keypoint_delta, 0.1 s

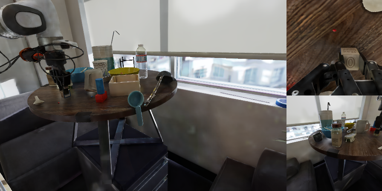R -354 204 617, 0 100 1, -79 0 62, 29. Camera 241, -2 37 93, 100 5 0

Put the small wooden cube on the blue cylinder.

R499442499476499516523500479
